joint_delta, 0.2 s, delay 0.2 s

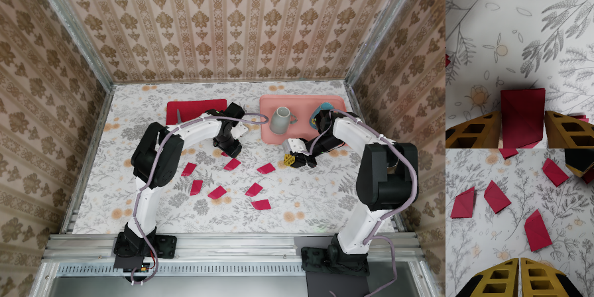R joints 4 110 75 -65 -44 -103, 300 -157 88, -19 68 -71, 96 27 -1, 0. L joints -36 123 90 -45 3 5, 375 50 22, 14 -17 -98, -62 -78 5, 36. Camera -93 20 851, 49 6 -87, 8 -100 -2

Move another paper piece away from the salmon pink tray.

L503487470563477488499
